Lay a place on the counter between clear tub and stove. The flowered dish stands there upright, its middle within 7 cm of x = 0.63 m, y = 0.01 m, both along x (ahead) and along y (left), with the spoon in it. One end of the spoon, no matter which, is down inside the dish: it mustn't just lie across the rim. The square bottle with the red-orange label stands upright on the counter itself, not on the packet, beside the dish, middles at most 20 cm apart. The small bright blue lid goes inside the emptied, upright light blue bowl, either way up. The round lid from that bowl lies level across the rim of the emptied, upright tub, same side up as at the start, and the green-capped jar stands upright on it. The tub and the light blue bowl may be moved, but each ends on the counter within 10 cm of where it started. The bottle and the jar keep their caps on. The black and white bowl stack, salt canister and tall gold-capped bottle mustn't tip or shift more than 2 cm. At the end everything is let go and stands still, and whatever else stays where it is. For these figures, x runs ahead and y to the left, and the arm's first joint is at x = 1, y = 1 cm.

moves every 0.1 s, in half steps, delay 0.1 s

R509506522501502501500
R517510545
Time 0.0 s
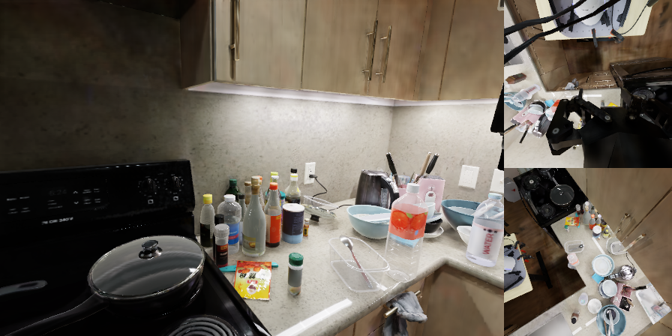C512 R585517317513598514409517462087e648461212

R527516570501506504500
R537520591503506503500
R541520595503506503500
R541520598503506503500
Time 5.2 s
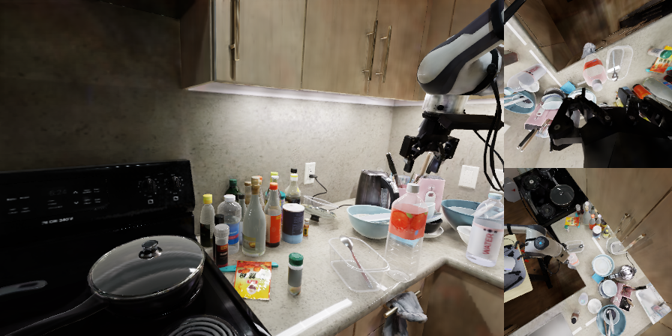C512 R626541420498598521400500491077e626450289

R497502497
R499500496
R497500497
hold
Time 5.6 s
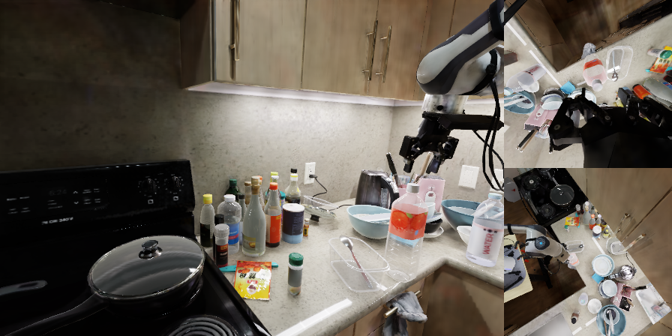C512 R626541420498598520400500490077e626451289

hold
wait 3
R501514501
R501528507
R502544511
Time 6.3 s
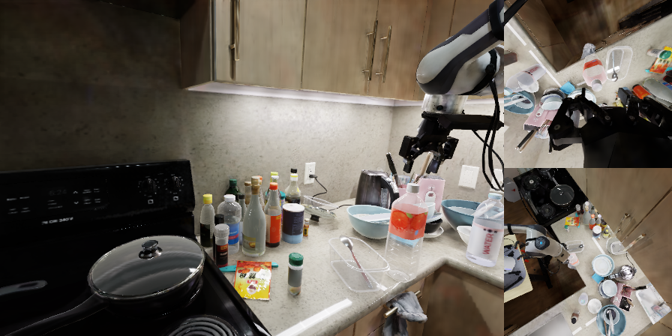C512 R625541419498598520400500490077e626451290

R501554516
R502544517
R502540517
R501534516
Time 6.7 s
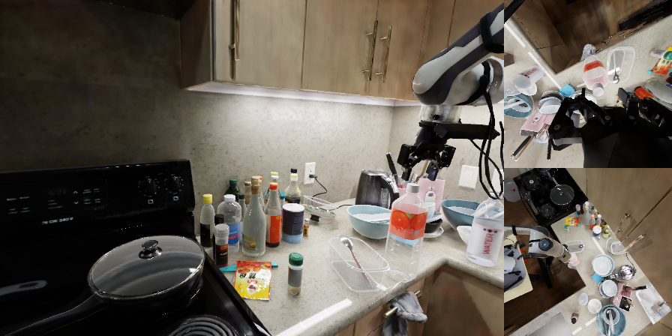C512 R626547420498598518400499491077e626452293

R501530516
R501526513
R501524513
R501522513
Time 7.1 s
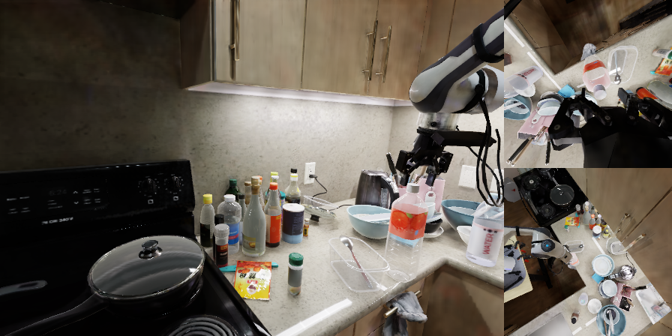C512 R626552422498598518400499491077e625453295

R500522511
R500522511
R501518510
R501514510
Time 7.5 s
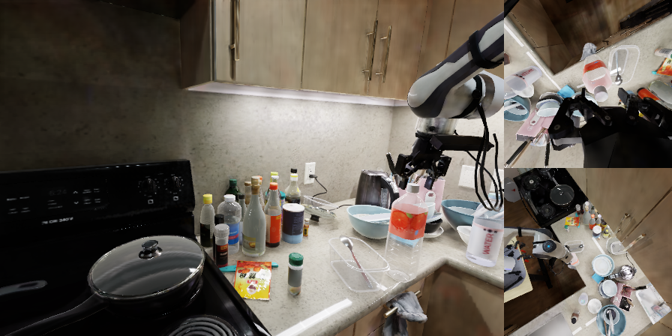C512 R626554422498598518400499491077e625454297

R501508507
R501504507506500500460
R500502506506500500460
R500502506506500500460
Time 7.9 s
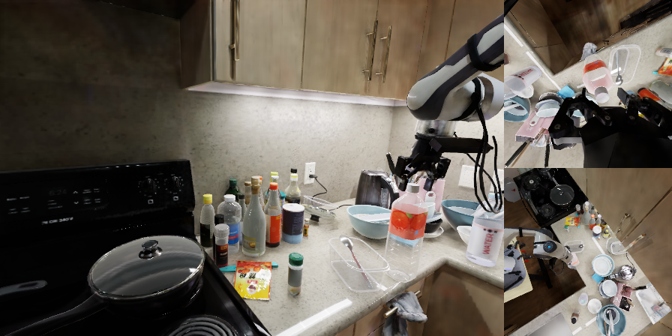C512 R626555423498598519400499491070e625454297

R500504503504500499460
R499506499501500499460
R500504497501500499460
R500502497500500500464
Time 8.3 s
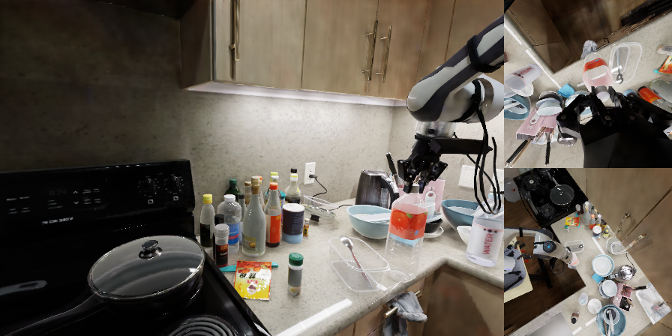C512 R626555424498598520400500491034e625454297

R500502497500500500467
R500500497500500500467
R500500497500500500467
R500500497
R500500494
R500500494
R500500494
R500500494
R499500496
R500500497
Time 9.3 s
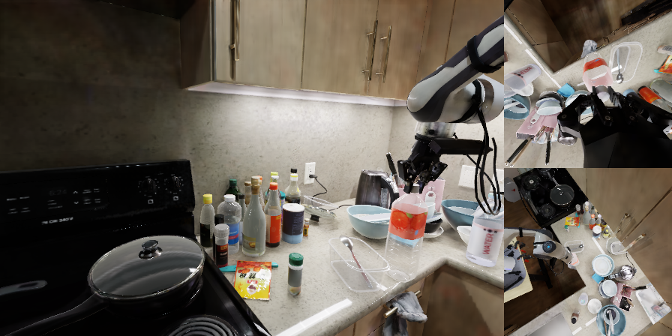C512 R626555424498598521400500491032e625454297

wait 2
R499478499
R499454499
R496412498
R494374500
R490342504
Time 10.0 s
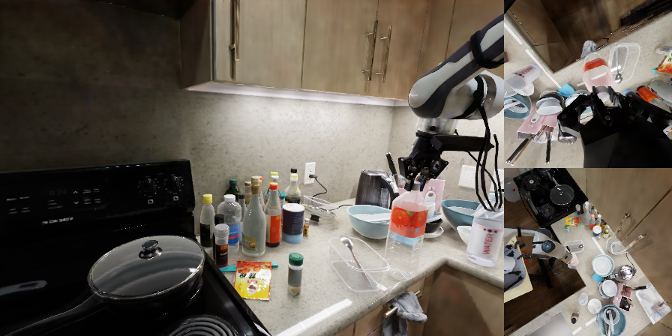C512 R625551423497598521400499491032e625453295

R488328508
R461340514
R438358522499502496490
R418404526497504494490
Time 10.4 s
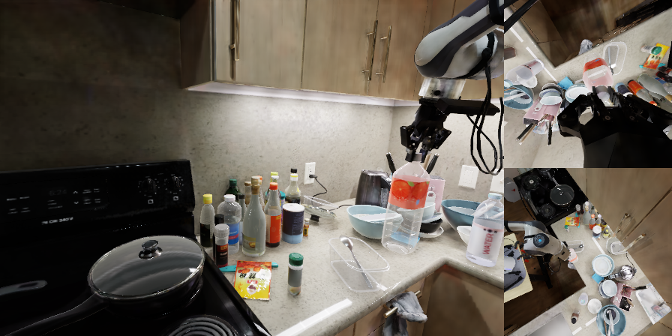C512 R621529423495598521401497489032e626451290

R410442532499506493490
R411470536499506493490
R413490542499506493490
R415496543499506493490
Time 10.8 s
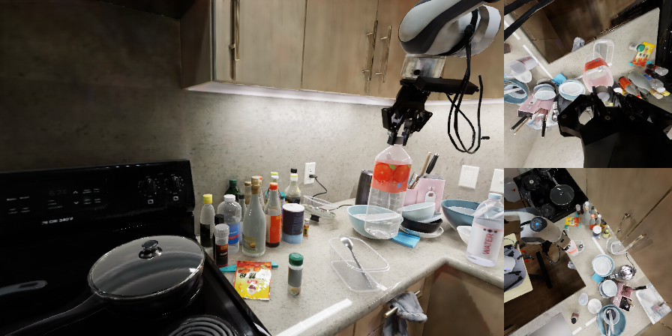C512 R606520424494598521401497488032e623451290

R416498545499508493490
R443494539499508493490
R443492539499508493490
R438490539499508493490
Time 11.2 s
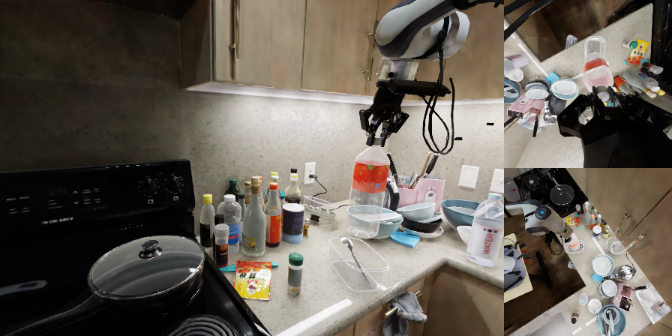C512 R593521427495598521401497488032e620454295

R425490539499506493490
R441490536500506494490
R436492537500506494490
R433494540500508494490
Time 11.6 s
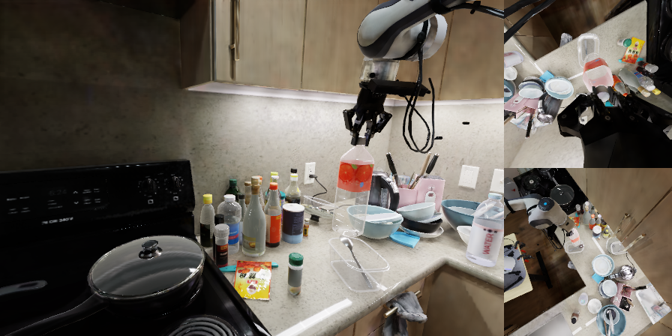C512 R583521429495598520401497487032e616457299

R422492539500508494490
R441492536502508493490
R436494537502506493490
R432496538500508494490
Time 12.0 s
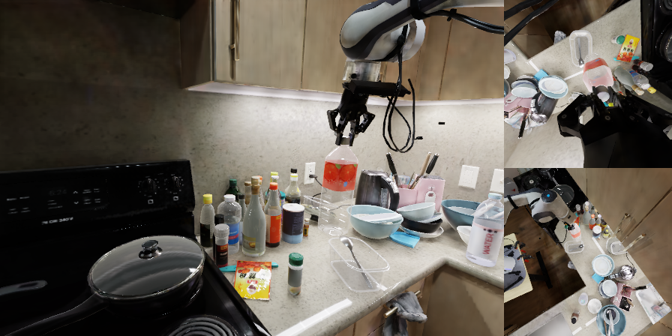C512 R572522431495598520401497488032e612460303

R419496539500508494490
R439494537502508493490
R438508539502506493490
R435520538502506493490
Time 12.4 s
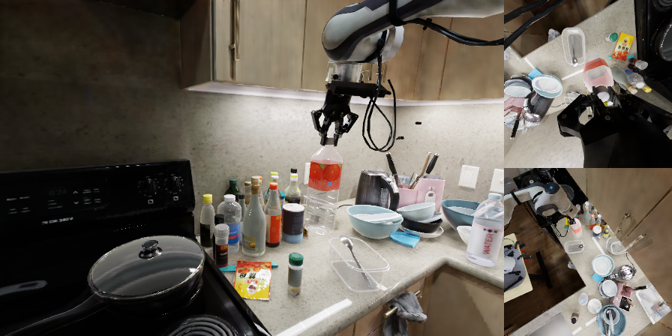C512 R561523433495598520401497488032e608465308

R433526537502508496490
R441546536503508494490
R451564532503508494490
R466560528503508494490
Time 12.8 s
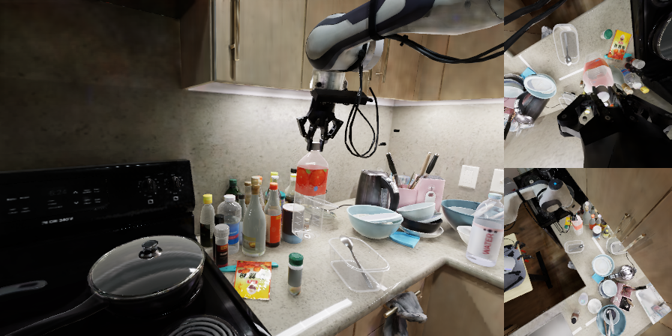C512 R552528435495598519401498488032e604471312

R478568529504506496490
R489570526504506496490
R495568524504506496490
R498564518504506496490
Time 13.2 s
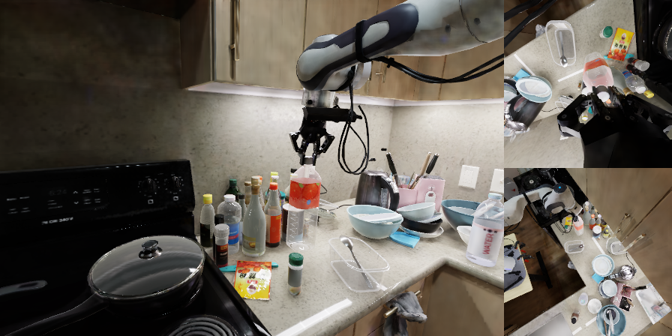C512 R548540436496598518401498488032e601475315

R498554513506506497490
R500544511506506497490
R500534508504506496490
R500520508504506496490
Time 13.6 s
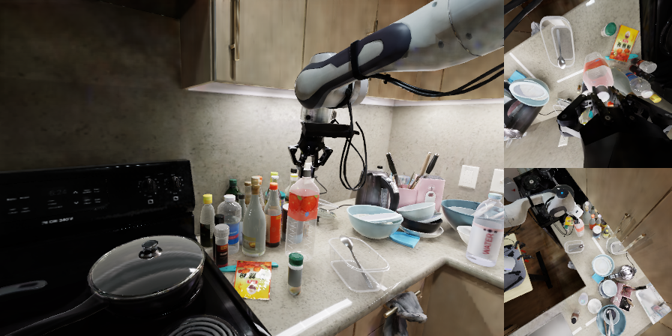C512 R548549437496598518401498488032e601476316

R498516510504506496490
R497514511504506496490
R498516513504506496490
R498512513506506497490
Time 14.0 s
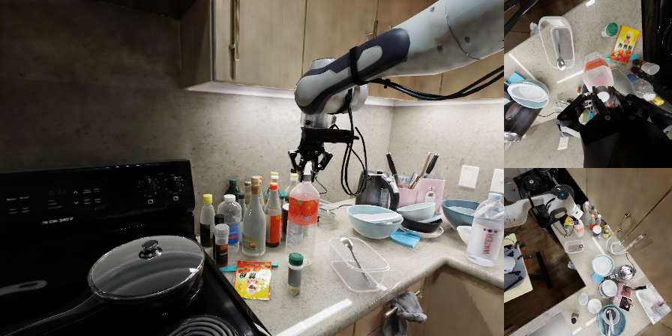C512 R548552437496598518401498488032e601476316

R498514513506506497490
R498514513504506496490
R500514511504506496490
R498508513504506496490
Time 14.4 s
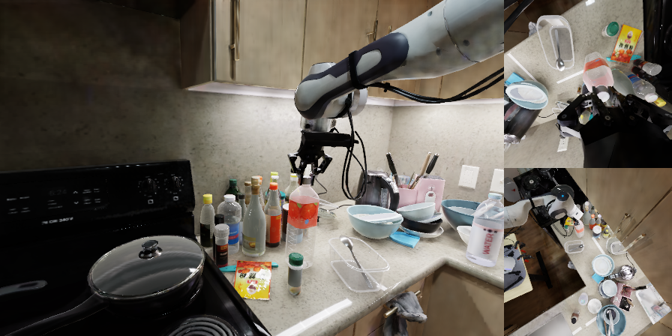C512 R548555437496598518401498488032e601477316

R498504513504506496490
R498504513504506496490
R498504513504504496490
R498504513504504496490
R498504513504504496490
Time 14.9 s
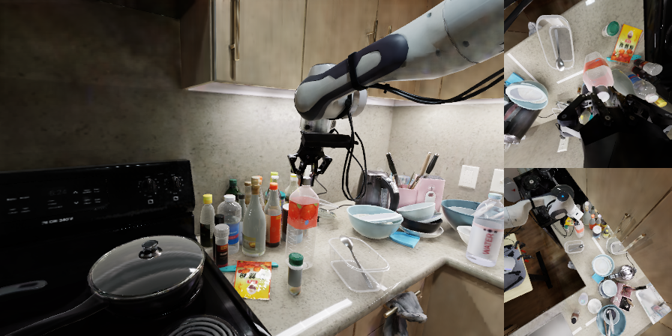C512 R548555437496598519401498489032e600477316

R498504510503504497490
R498504510
R500502508501502499533
R500502508501502499533
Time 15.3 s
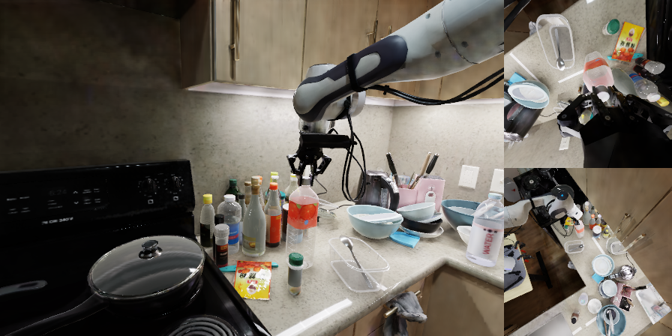C512 R548555438498598520400500490032e600477316

R500502506500500500533
R498500504500500500527
R500496503501500501518
R500492500501500501508
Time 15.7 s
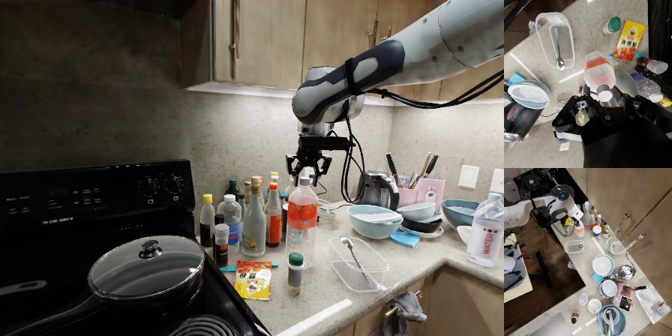C512 R548557438498598520400500491062e600478317

R501492499
R503494497
R502494496
R503496494
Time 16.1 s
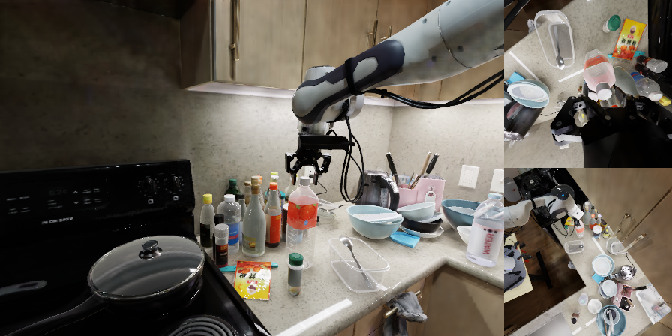C512 R548556439498598521400500491066e600478317

R503496494
R503498494
R503498494
R503498494
R502498493
R502500493
R502502493
R502502493
R500502494
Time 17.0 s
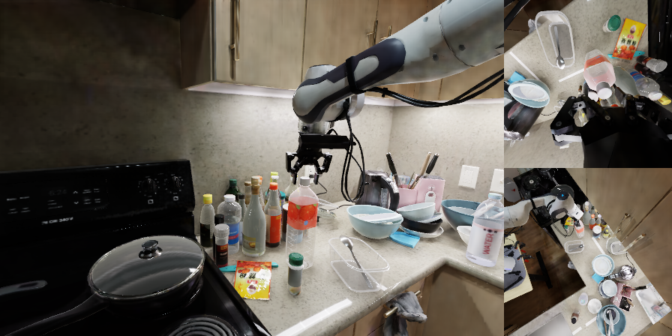C512 R548556439498598521400500491066e600478317

hold
hold
hold
hold
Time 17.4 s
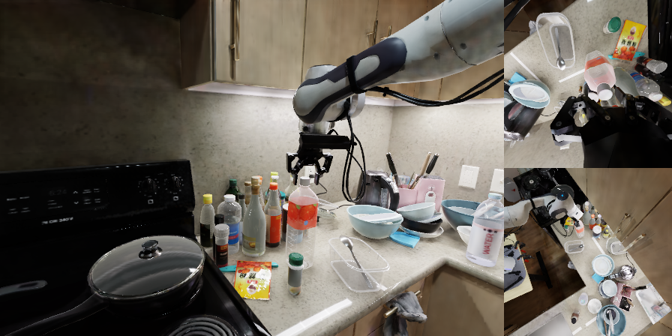C512 R548556438498598521400500491066e600477316

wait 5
R500476497
R503454494500498500500
R527442486503496500500
R553438475503494500500
R568448467501494499500
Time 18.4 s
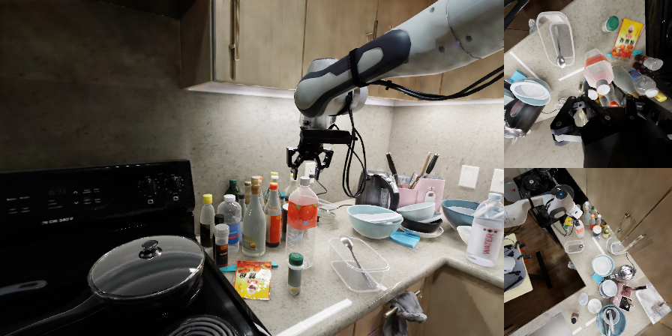C512 R549550438497597523400499491066e601475315

R586474464501494499500
R594498463503492500500
R598518461503492500500
R575520466501494499500
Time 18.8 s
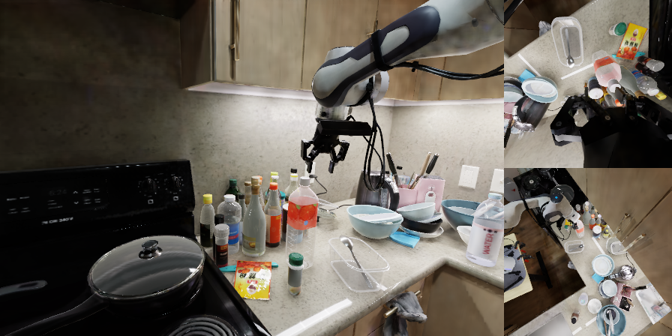C512 R560546435497597524401499489066e607467309

R574522465501494499500
R575520466503492500500
R585520465504492502500
R572514472503494500500
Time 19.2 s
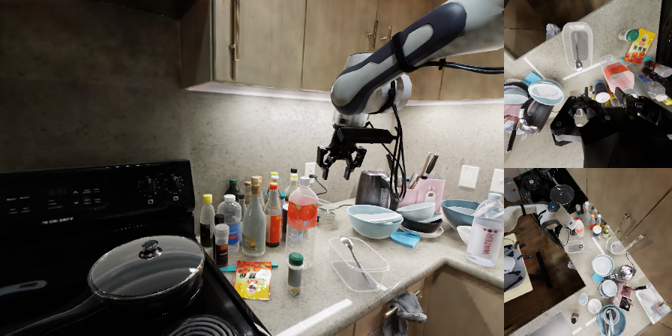C512 R571550431496597525401500488066e611461304

R569524472503494500500
R563534474506492500500
R566548474506492500500
R552538479503492500500
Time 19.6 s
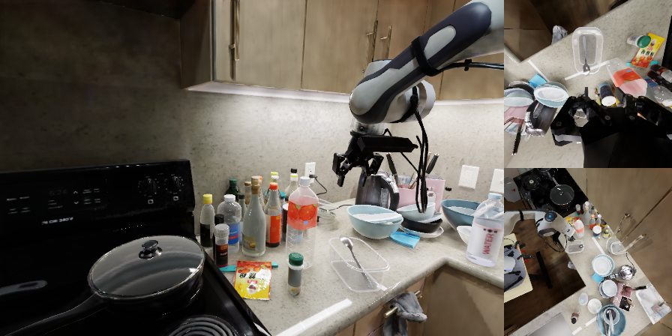C512 R581555428496596527401499486066e615458301

R542548483503492500488
R532558487506492500488
R529572490506492500490
R521558494504494499500
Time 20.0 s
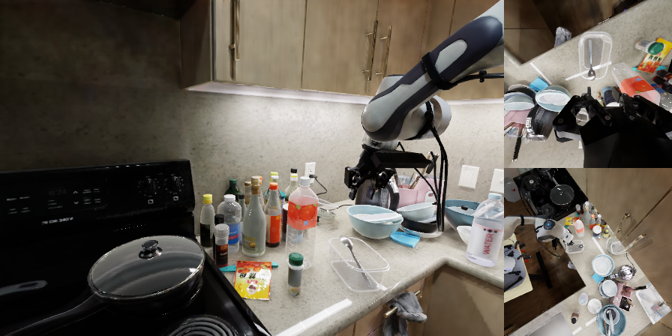C512 R588563425495596529401499484054e617457300

R516564499503494500491
R508572509506492500491
R505588512506492500493
R502576514503494500500
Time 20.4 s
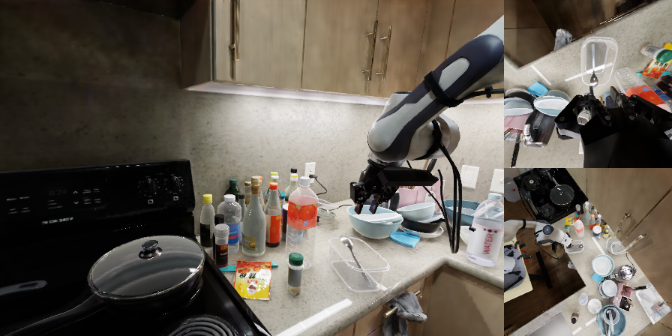C512 R591573422494595530401499483044e617458301

R501576516503494500492
R501568518503494500492
R501564518503492500494
R501558518503492500500
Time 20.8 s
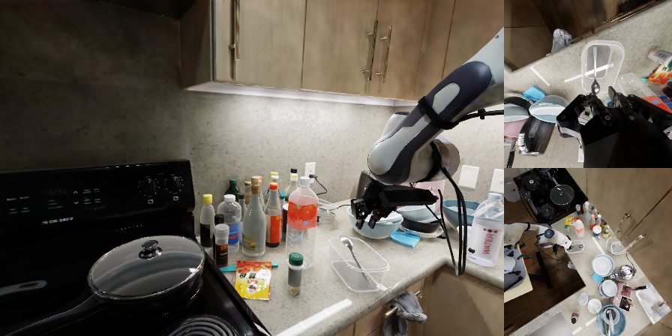C512 R592584421494595531402500482037e616461306

R498550518503494500500
R496534520503494500500
R496528520503494500500
R496524520503494500500
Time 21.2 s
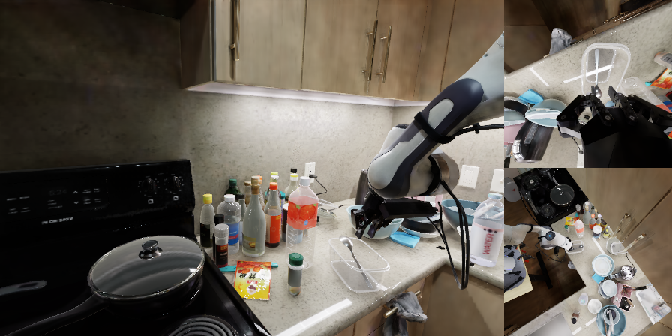C512 R592591421494595532402500481037e615464309

R498524518
R499526517
R496528517
R496528517
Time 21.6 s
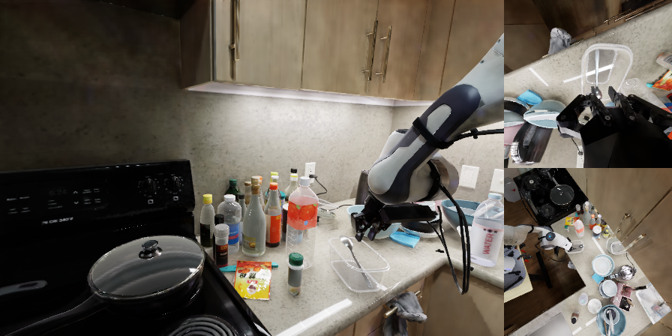C512 R592593421494594532402500481037e615465310

R496524517
R496518517
R498512518
R496508520
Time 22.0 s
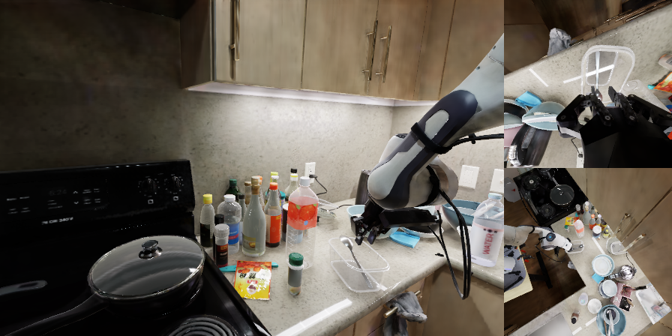C512 R592596421494594532402500481037e615466311

R496508520
R496508520
R496506517
R497504514
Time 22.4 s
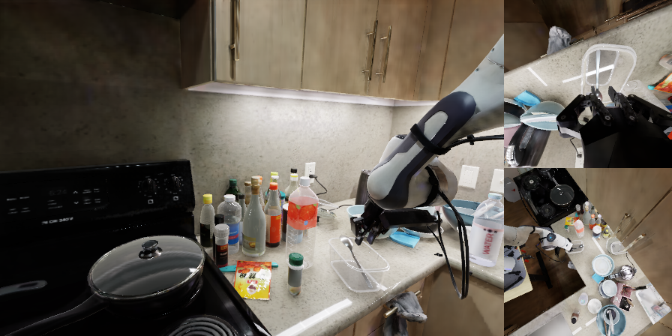C512 R592596422493594533402500479037e615466312

R497502508
hold
hold
hold
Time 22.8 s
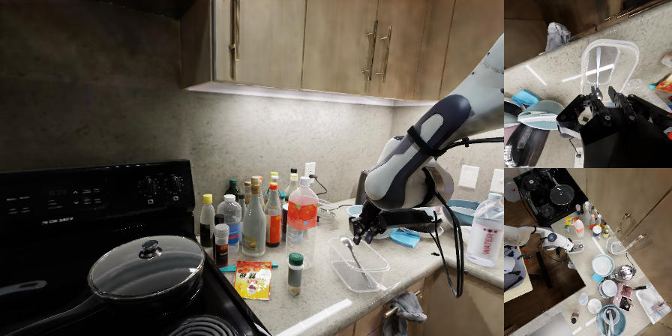C512 R592597423493594533402500478037e615468314

R502498496
R502498496
R502498496
R502498496
R502498496
R502498496
R502498496
R500516503
R497532511
R496552520
R493564531
R493554531
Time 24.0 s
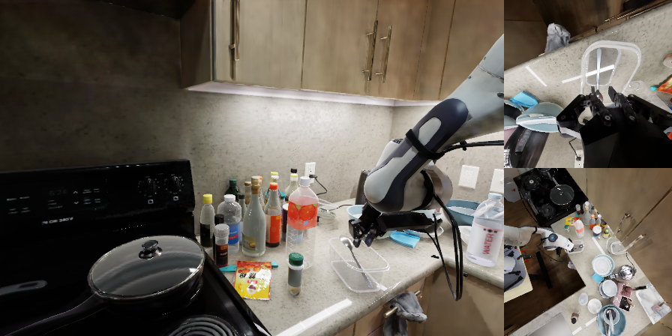C512 R592600423493595532402500478037e615469315

R492550535
R492544535
R490540534
R492534529
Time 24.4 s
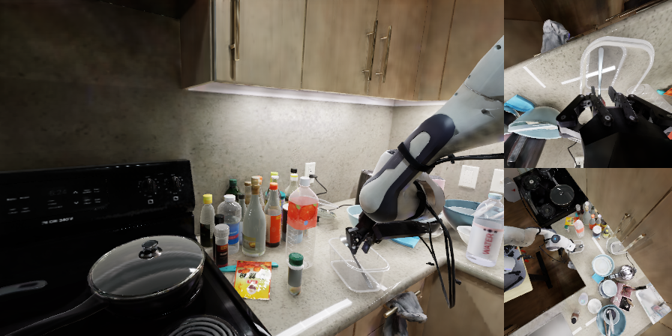C512 R591607426493595531402500479037e614474319

R492530527
R493526525
R495524524
R495524524504502502500
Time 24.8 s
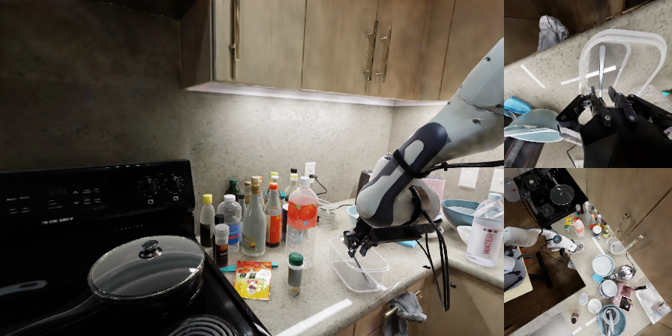C512 R591611428493595531402500478037e613478322

R493524522
R492524521
R494518520
R494514517
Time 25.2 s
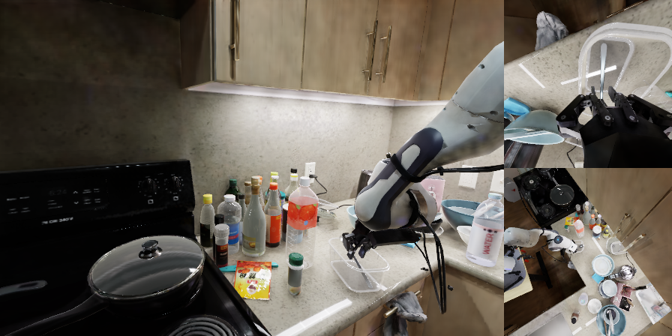C512 R591613429493595532402500479037e613480323

R494508514
R495506513
R494506511
R495506510
